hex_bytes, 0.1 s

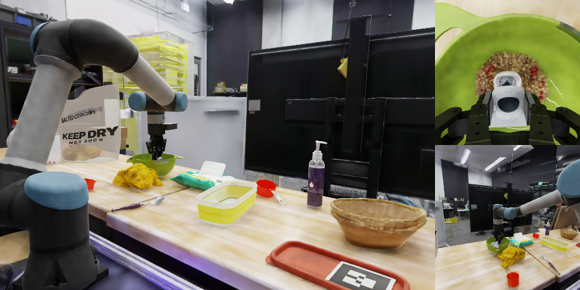R -263 228 1258, 1 100 1, -33 1 -94, 31. Camera 308, 0 13 99, 100 -2 0

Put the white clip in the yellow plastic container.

89587574C800800800FEB
